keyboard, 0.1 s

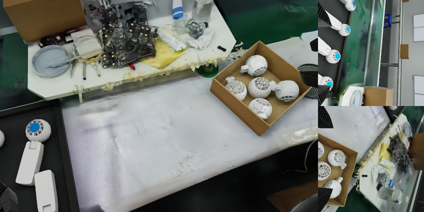R 315 514 396, -71 61 35, 49 7 87, 94. L -334 500 109, -52 27 81, 85 2 53, 94. Camera 730, 0 88 48, 100 0 0

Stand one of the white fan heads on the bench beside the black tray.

R> f5 w2 k2
